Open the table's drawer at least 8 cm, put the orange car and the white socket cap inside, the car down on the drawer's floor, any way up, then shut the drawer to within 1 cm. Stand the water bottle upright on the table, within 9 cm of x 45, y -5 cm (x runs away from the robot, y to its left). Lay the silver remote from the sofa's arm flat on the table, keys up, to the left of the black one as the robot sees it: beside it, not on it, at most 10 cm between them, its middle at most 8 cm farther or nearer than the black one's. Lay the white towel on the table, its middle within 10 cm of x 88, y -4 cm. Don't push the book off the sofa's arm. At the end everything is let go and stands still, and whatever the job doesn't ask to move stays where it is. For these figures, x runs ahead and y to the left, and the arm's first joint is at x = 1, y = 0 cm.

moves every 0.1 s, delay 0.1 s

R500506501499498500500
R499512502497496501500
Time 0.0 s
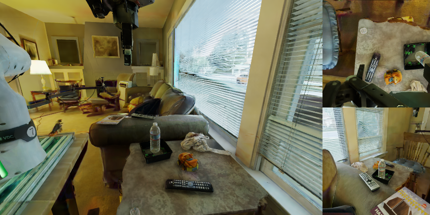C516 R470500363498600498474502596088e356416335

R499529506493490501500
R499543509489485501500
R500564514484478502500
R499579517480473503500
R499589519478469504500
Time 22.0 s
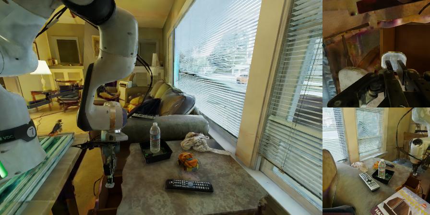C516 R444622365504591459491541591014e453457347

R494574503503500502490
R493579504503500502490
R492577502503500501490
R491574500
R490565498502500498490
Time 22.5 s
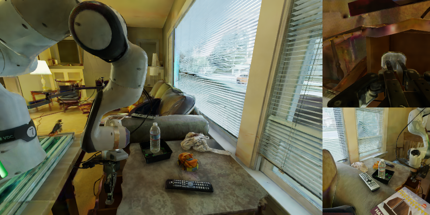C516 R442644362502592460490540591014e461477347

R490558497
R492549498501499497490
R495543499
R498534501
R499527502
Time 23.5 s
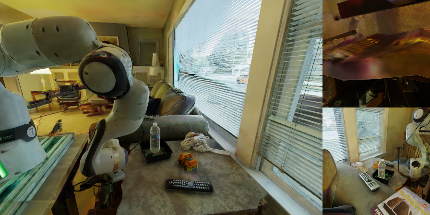C516 R439666359502592461490539591018e462499348

R499505503501499499507
R498504503
R499503502
R499502501
hold
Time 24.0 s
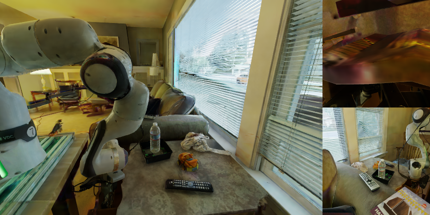C516 R439667360504592461490539591029e462500349

hold
hold
hold
hold
hold
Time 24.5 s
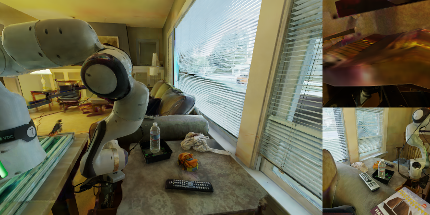C516 R439667360504592461490539592029e462500349

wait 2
R501495501
R502491502
R503480505
R505469508
R507451511
R508436513
R508418511
R507406508
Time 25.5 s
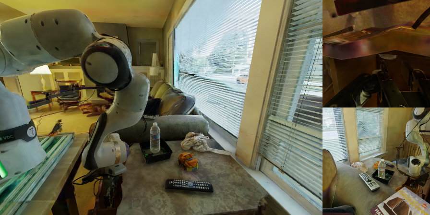C516 R441658365504593463491537592029e462491350

R507396504
R507391500499500500500
R513389497501502500500
R517390494504504499500
R526394494507506499500
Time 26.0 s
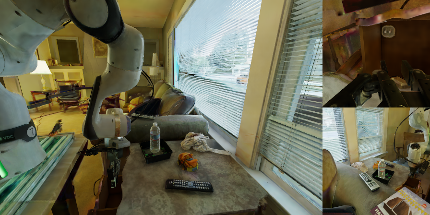C516 R446627371503594466494535594029e455461348

R531398495509508498500
R535408509509510498500
R536418523509512497500
R534434543507512497510
R532449557506512498510
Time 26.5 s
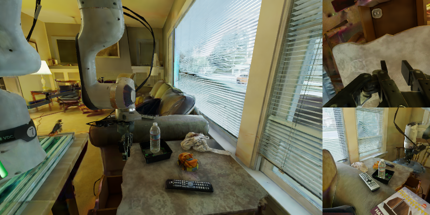C516 R461595378501598480509520598030e436433341

R530460566506512499513
R532467570506512500505
R534471570505513501510
R534474572504513502506
R532477574505513503511
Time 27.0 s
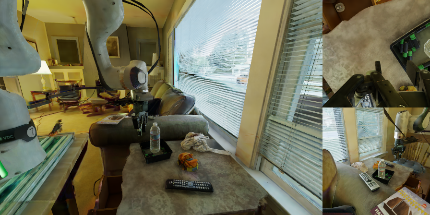C516 R476579405503600492527507596047e430429346

R531479575505514504507
R526484566504513505509
R522487557503512505500
R513493541502509505500
R507497528501507505500
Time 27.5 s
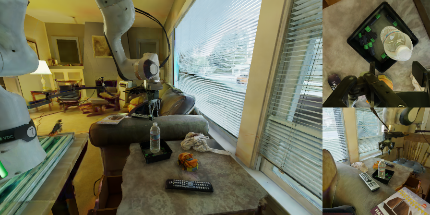C516 R489570430504600500541498591060e435433352

R500501514499504505500
R496502506498502505500
R494502501497502504500
R492502500497501504500
R492501499497501504500
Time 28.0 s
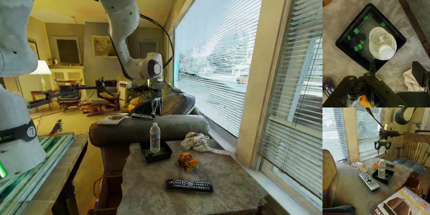C516 R492569436503600503545496589060e438436353

R492501499497501504500
R493501500498500503500
R495500500
R497500500
hold
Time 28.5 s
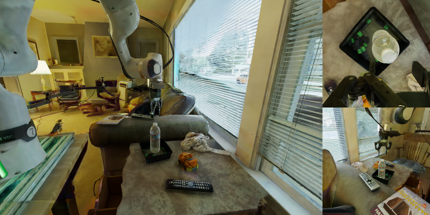C516 R490570436500600500546500589060e438436354

hold
hold
R501503500
R501507499
R501516499
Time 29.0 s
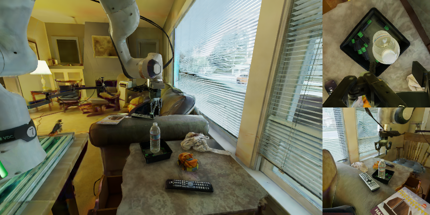C516 R490570436500600500545500589060e438437354

R502524499
R504532500
R506537502
R507532504
R507525505501501497500
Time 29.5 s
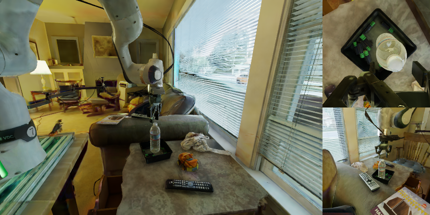C516 R489578434497600499545502589060e441440355

R507515505501501497500
R507507505501501496500
R507503504502501496500
R506501502501501496500
R506502502501501496460
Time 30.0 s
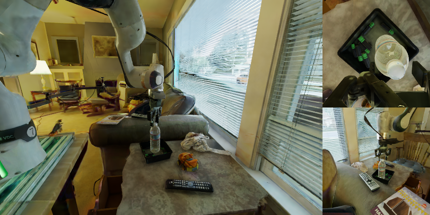C516 R489583435496600499544503590060e444444357

R505502501501501496460
R504502501501501497460
R501501501501501498460
R500500500501501499463
R499500499500500499472
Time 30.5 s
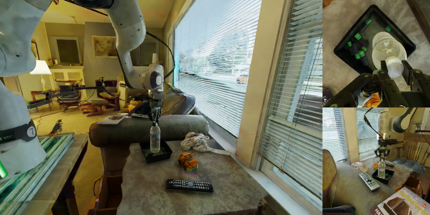C516 R491583436499600500545500589027e444444357

R498500499500500500474
R498500499500500500474
R498500498500500500474
R498500498
R498500498
R498500499
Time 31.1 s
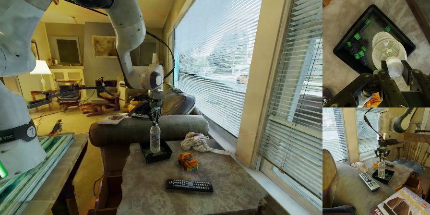C516 R491583436500600500546500589027e444444357

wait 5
R499495499
R499491499
R499478499
R500465499
R502446494
R504430487
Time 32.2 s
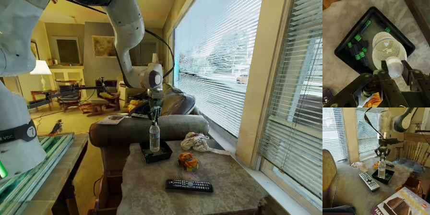C516 R490581436500600501546499589027e442442357

R507437459
R509450434
R509469412498498500490
R509483403
R509489404
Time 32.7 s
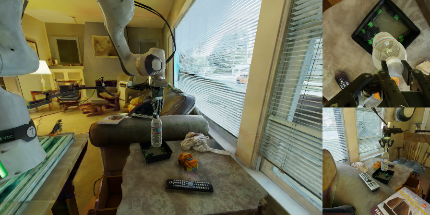C516 R493566419500600500547500588027e431430348

R508491408
R509490412
R510490414501497498490
R512489414500497498490
R513490414500497498490
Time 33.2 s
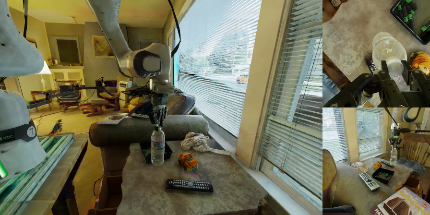C516 R496567383498600500548501588027e423423338

R514496417500497498490
R514502421501497498490
R512520441501497499490
R510535460501497499490
R510543481502497499490
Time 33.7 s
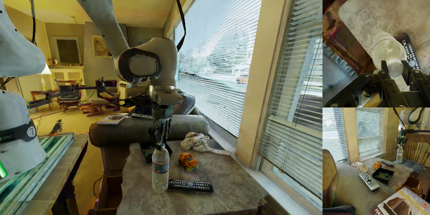C516 R499570351499600499548502588027e420423331

R510547495502497499490
R511536503
R514525505
R517511505
R518503503
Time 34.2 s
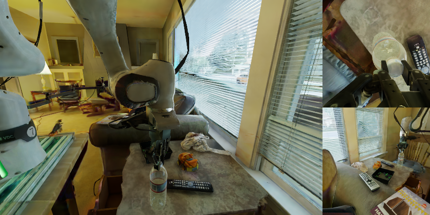C516 R497584347499600500546501589027e429429326

R517499502
R515498502
R513499501
R513499501
R511500501
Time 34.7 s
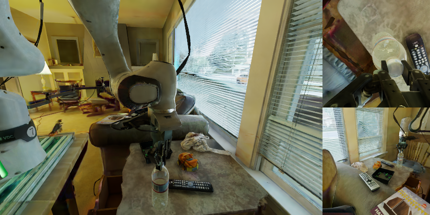C516 R499584348500600500546500589027e430430326

R507500501
R503501502
hold
hold
R498499500
